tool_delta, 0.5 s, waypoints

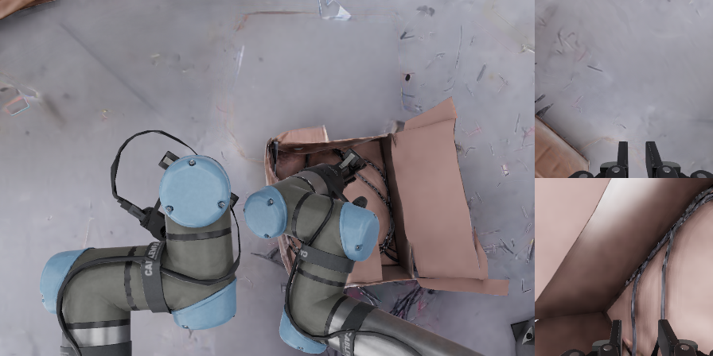R 93 983 30, 52 83 22, -50 50 -70, 33. L -185 810 10, -23 97 4, -81 -21 55, 18. Camera 1062, -8 100 2, 100 8 0

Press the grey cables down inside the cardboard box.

R489494426468479523499 L500500500500500500501
